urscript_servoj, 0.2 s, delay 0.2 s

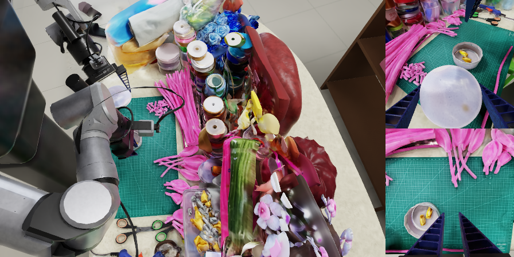R joints -76 -37 83 -124 -53 87 17, 265 -48 101, 27 0 -96, 2 -100 0, 27. L joints 23 75 -37 -124 17 -10 81, 193 161 87, 49 -71 -50, -82 -57 0, 97. Camera 435 -368 886, 2 44 -90, 100 -7 -2
servoj([-1.3229, -0.6427, 1.4502, -2.1680, -0.9193, 1.5175, 0.2895]) # right
rq_move(189) # right
servoj([0.4065, 1.3090, -0.6545, -2.1644, 0.2987, -0.1724, 1.4192]) # left
rq_move(15) # left

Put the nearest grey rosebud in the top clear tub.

servoj([-1.3106, -0.8418, 1.4126, -2.1595, -0.9735, 1.4218, 0.1596]) # right
rq_move(176) # right
rq_move(114) # left
